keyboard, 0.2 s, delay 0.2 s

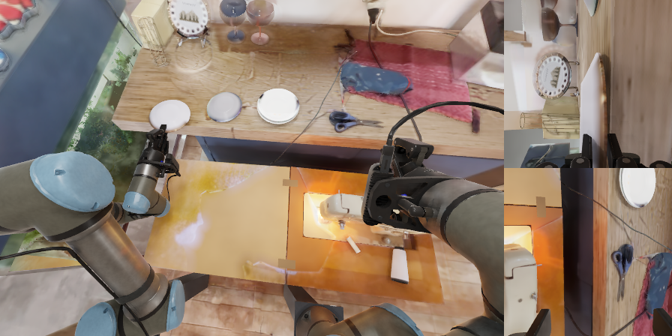R 245 409 147, 7 82 57, 9 -58 81, 87. L -372 661 432, 10 13 99, -1 99 -13, 16. Camera 843, -5 93 37, 100 5 0

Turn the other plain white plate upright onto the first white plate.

L> f2 w1 k1 x16
